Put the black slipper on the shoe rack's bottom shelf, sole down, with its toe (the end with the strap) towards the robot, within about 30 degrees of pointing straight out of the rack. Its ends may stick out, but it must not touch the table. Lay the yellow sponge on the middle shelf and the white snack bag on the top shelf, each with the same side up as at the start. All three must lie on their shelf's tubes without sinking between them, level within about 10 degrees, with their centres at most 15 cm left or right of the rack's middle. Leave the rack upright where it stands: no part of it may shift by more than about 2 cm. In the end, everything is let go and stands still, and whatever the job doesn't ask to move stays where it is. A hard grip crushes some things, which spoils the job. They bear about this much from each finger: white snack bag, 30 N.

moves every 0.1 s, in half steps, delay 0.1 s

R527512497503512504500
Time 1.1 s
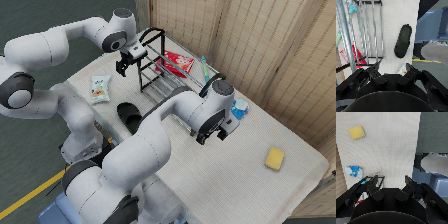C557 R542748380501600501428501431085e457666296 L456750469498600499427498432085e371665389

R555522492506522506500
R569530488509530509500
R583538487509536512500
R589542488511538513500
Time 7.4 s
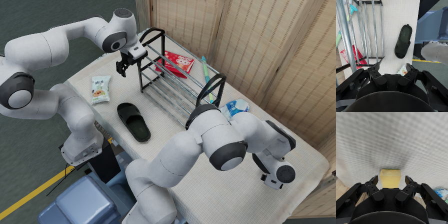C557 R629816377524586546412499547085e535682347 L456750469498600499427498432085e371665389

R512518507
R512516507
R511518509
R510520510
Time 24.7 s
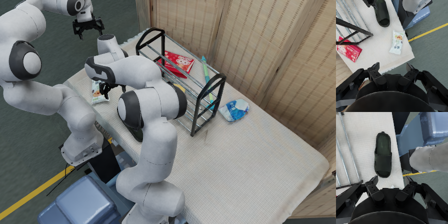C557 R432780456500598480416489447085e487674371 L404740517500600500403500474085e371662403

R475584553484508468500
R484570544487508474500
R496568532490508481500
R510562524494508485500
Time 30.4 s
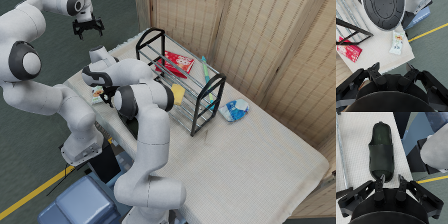C557 R429808460516593468412499452043e479696390 L404740517500600500403500474085e371662402

R495542497504506500500
R494538499505506498500
R496536500505504498500
R496534500504504497500
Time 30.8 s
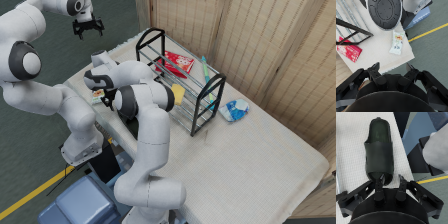C557 R430813458515593468412498453043e479697391 L404740517500600500403500474085e371662402

R497528498504504497500
R500522496505504498500e490496497
R501518494505504498500e490490494
R503512490505504498500
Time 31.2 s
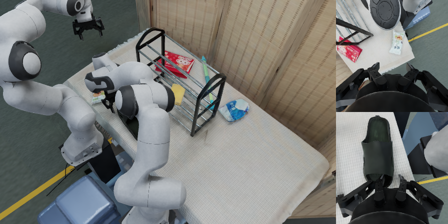C557 R430816457515593467412498453043e479697391 L404740517500600500403500474085e371662402

R500504491505504498500
R499504493
R497504496
R497504498
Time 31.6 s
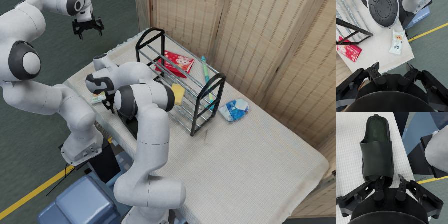C557 R431817456515594468411498454043e479696391 L404740517500600500403500474085e371662402

R496504500
R496504500
R496504500
R496504500
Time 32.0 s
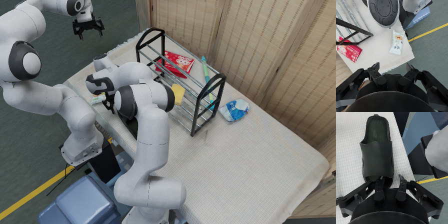C557 R431817456515594468411498454043e479695390 L404740517500600500403500474085e371662402

R497502498
R497502498
R497502498
hold
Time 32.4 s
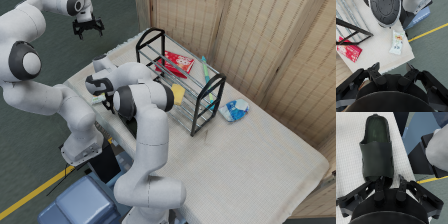C557 R431817456515594470411500455043e478695390 L404740517500600500403500474085e371662402

hold
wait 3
R498502499498498499460
R498502499498498499460
R498502499498498499460
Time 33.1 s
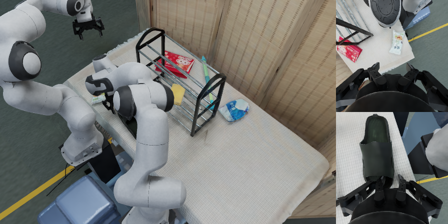C557 R431817456515594470411500455036e478695390 L404740517500600500403500474085e371662402

R497504498498498499469
R497506496498498499478
R499506497498500499481
R501506498498500499481
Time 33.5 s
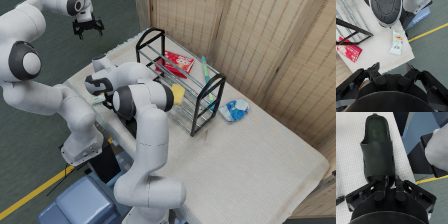C557 R430817456515594470411500455019e478694390 L404740517500600500403500474085e371662402

R501506498498500499481
R501506498
R501506498
R501506498
R501506498
R501506498
R501506498
R501506498
R501506498
R501506498
R501506498
R501506498
R501506498
R501482498
R501458498
R506414497498496499490
R515368497498492499490
R540356497499476497490
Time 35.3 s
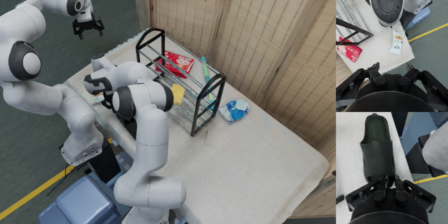C557 R429814455515594470411499455018e478693388 L404740517500600500403500474085e371662402

R562362496499460497490
R576402492499454497490
R579440487497454498490
R573470488496458495490
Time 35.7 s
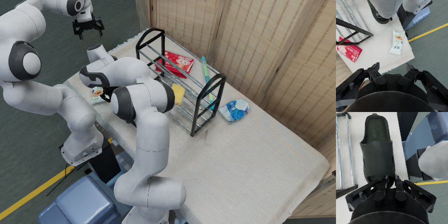C557 R433796455519595473420499440018e479684382 L404740517500600500403500474085e371662402

R559484492497468496490
R549486498500472496490
R542484503502474497490
R542482507502474497490
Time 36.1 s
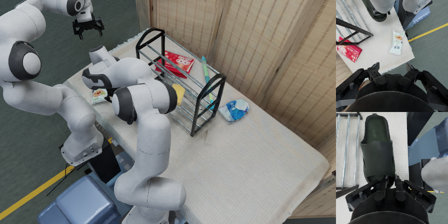C557 R438797453523594473427498431018e481682379 L404740517500600500403500474085e371662402

R542482510504474497490
R542482510504474497490
R542482512504476497490
R537480512504482497490
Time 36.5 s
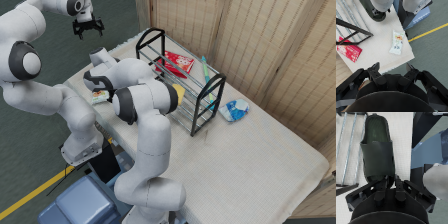C557 R441798452525594475434498425018e481681379 L404740517500600500403500474085e371662402

R530480512504486497490e503484483
R524478514504490497490e502486485
R524478514504490497490
R522478514504492497490
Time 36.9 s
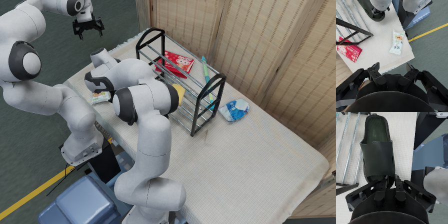C557 R442798452526594476437498422018e482680378 L404740517500600500403500474085e371662402

R522480514504492497490
R518482513504494497490
R516488509504496497490
R510494503
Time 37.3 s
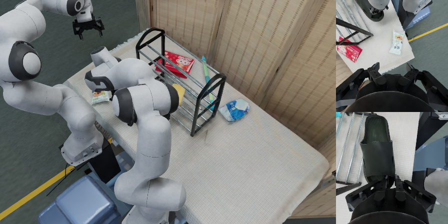C557 R445795454527594478439499420018e482679377 L404740517500600500403500474085e371662402

R504500500
R501504498
R500506500
R499504502
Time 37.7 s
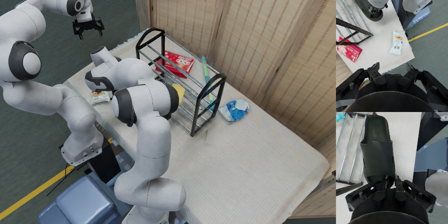C557 R445795453528594479440500420018e482678376 L404740517500600500403500474085e371662402

hold
hold
R496502503
R495502502
R495502502
R496502500
R497502501
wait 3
R516508500500484500490
R533514498500468500490
R549520495498454499490
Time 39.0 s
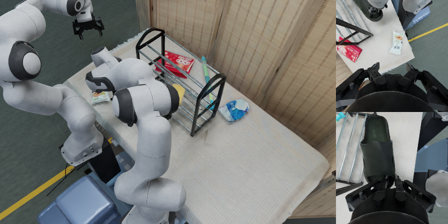C557 R446795454529594480443500418018e482678376 L404740517500600500403500474085e371662402

R560522490498448499490
R564520488498446499490
R566516484500444500490
R569508484501444498490
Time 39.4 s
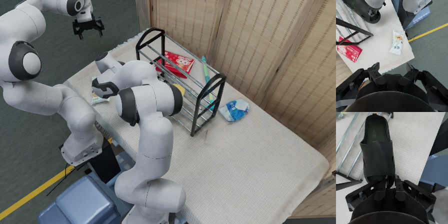C557 R453800455532594487464499407018e485678375 L404740517500600500403500474085e371662402

R569500484501442498490
R569494484500442496490
R569490484502442497490
R568486485502442497490
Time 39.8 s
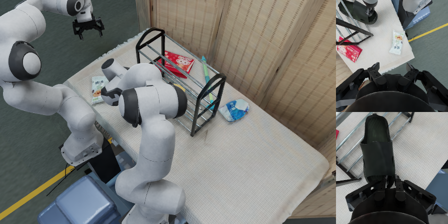C557 R463804455534594497495499400018e488675371 L404740517500600500403500474085e371662402

R569484484502444497490
R569484484503444495490
R571484485503444495490
R571488485501444494490
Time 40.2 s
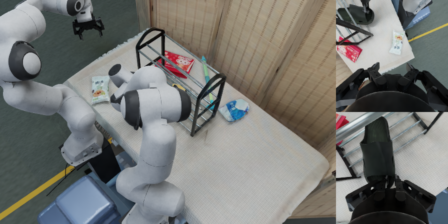C557 R472804455533594508522500403018e491672367 L404740517500600500403500474085e371662402

R571490485501444494490
R571492487503444495490
R569492488503446495490
R555490487502460497490
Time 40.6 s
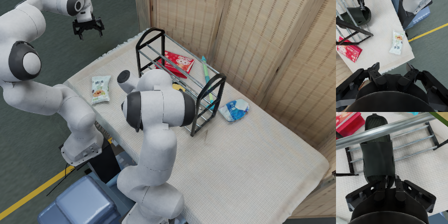C557 R480805455531594518549500413018e493670363 L404740517500600500403500474085e371662402

R536500488501476498490
R519506490501488498490
R508512493501492498490
R505508496
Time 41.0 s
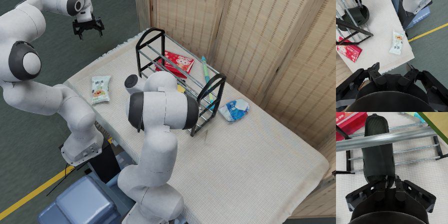C557 R484806453529594520557500418018e495669362 L404740517500600500403500474085e371662402

R505512498
R504514500499500502490
R506518501
R505520503
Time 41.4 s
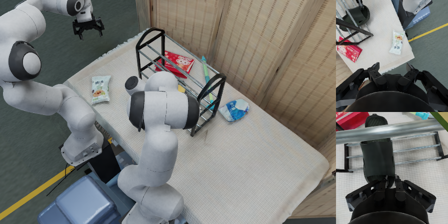C557 R484808453529594520558500419018e496670363 L404740517500600500403500474085e371662402

R504520505
R503514506501502503490
R502508508
R503504511
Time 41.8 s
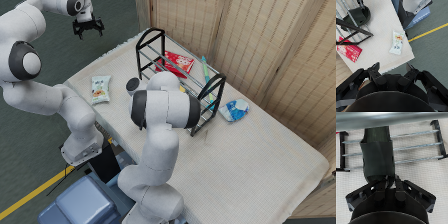C557 R485811452528594519559499419018e497671364 L404740517500600500403500474085e371662402

R503504511
R504502509
R502502508
R502502505
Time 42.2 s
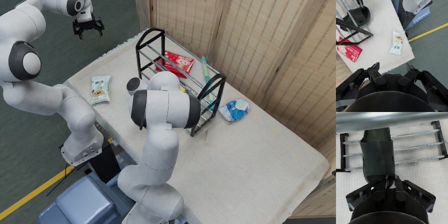C557 R485811452527594520558500419017e497671364 L404740517500600500403500474085e371662402

R501502503
hold
hold
hold
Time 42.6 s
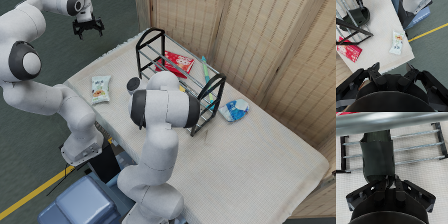C557 R485811453528594520558500418017e497671365 L404740517500600500403500474085e371662402

R500502500500500500532 L498526483498502499500
R500502500500500500532 L498552467494506499500
R500502500500500500531 L495576451490510497500
R498502499500500500523 L497568457493510496500
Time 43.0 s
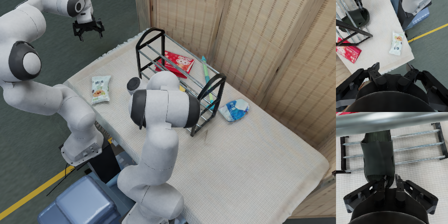C557 R485811453527594520557500418034e497671365 L403744514499600496403498475085e371662402

R497498496500500500514 L496572454494512494500
R497496496501498498506 L496574454497512494500
R499496497 L497582448498514492500
R499496497 L498566458499512493500
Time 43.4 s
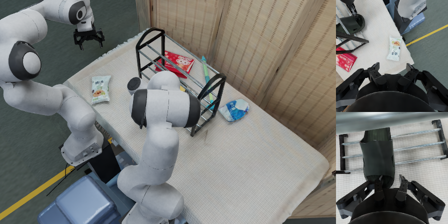C557 R485812453527594519557500418048e497672365 L402752508499599490402497479085e371662402

R493482492 L498570458501512494500
R487468486 L498574458501512494500
R483454481 L498584455501512494500
R487456479 L497570464503512495500
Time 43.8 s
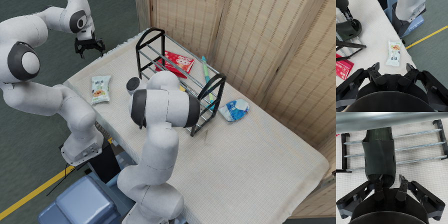C557 R483810454527594521558501419048e496671364 L402763501501599485401498483085e370663401

R489452471 L495574465502510497500
R492450466 L494578467504510497500
R492448461 L493590464504512497500
R497456464 L495574472504510497500
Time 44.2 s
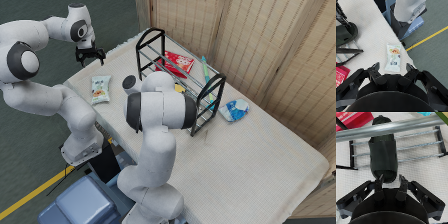C557 R479804453526594522557503418048e493668360 L401773496502598482401499486085e370663402

R494450462495492497500 L497582477503510499500
R490444460492486498500 L496588482504508500500
R484436459492480498500 L497600485504508500500
R493446464495482497500 L498584487504508500500
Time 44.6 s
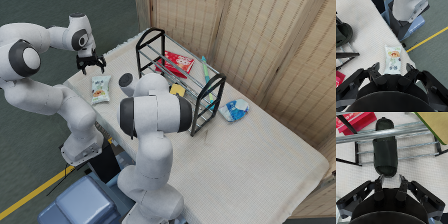C557 R475798450524595521561502421048e489664354 L401784492503598481401501487085e371662405

R497456469497478498500 L500588491503508502500
R501470470496474500500 L504592497505508503500
R500478472495470502500 L507598499506508501500
R504486477495474502500 L507584499503508502500
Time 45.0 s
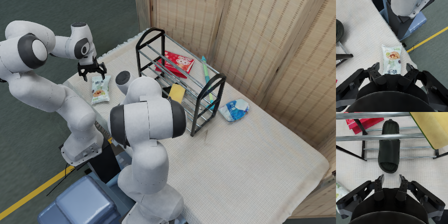C557 R472792449522595523570502428048e484662348 L399796491502598482401500488085e376660412

R500486479494468499500 L508558498502506501500
R495484481493460501500 L509534500
R489486482493452501500 L511516504505504498500
R489486482493448501500 L513508505505504496500
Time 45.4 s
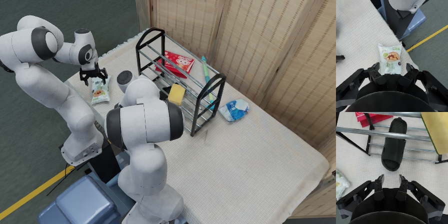C557 R470791448517596524580501439048e483661345 L399802490500598480401498489085e381659418

R491490483494446499500 L513506505506504494500
R494492483494444499500 L514504503505504496500
R494496483496444500500 L513504501505502496500
R491496483496444500500 L513504498
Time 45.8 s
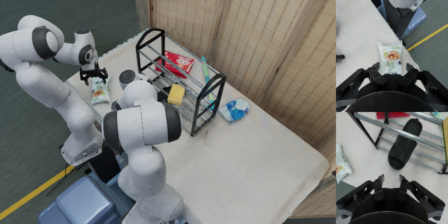C557 R467789448508597525594501466048e481660343 L399802491501598482400499490085e381659419

R491498483495444497500 L509504496
R489498482495444497500 L506502494
R485500482495444497500 L502500497
R485500482497444498500
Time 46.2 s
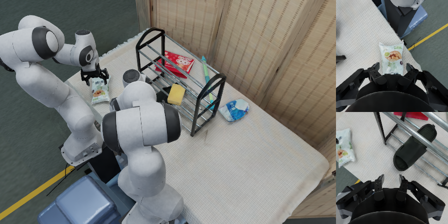C557 R465789448501597524600501492048e481660343 L400803491501598483400499491085e381659419

R486500481497444498500
R487500479497444498500
R487500479497444498500
R488500477495444497500
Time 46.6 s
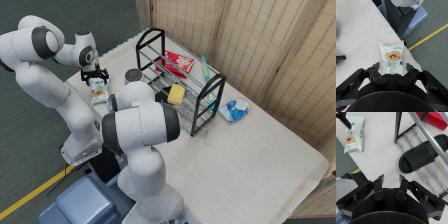C557 R462789447496597523599501516048e480660343 L400803491501599483400500491085e380659419

R494500478495458497500
R498500478494474499500
R502498480496486500500
R503498483496492500500
